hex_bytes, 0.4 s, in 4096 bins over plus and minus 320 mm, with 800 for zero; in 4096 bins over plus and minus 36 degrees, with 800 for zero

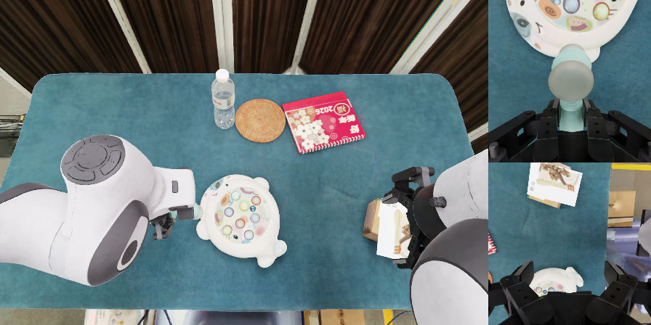R 237 420 55, 0 100 -2, -2 -2 -100, 85. L -167 610 115, 1 100 -1, 14 -1 -99, 24. Camera 727, 1 93 37, 100 -1 0

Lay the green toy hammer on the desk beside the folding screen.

80080080080080080000556B7158008247FA809FFB
